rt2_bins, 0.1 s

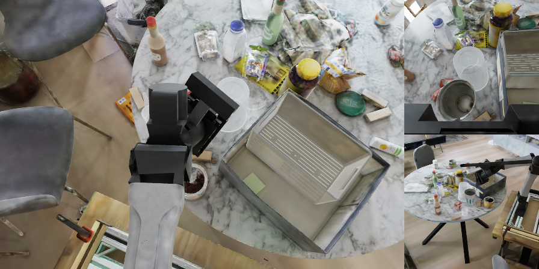R 346 87 185, 72 -13 -68, -29 -95 -13, 34. Camera 143 -5 749, 32 14 -94, 39 -92 0

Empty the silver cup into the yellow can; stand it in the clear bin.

0 128 129 126 128 129 127 139
